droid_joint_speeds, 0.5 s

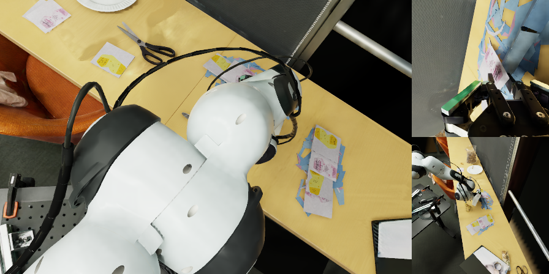R joints -48 53 10 -92 115 154 125, 623 -450 33, 81 -9 -58, -57 7 -82, 28. Camera 156 -197 852, 34 -16 -93, -5 -99 15

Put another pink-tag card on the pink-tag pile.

[0.02, -0.13, 0.00, -0.03, -0.11, 0.04, 0.17, 1.00]
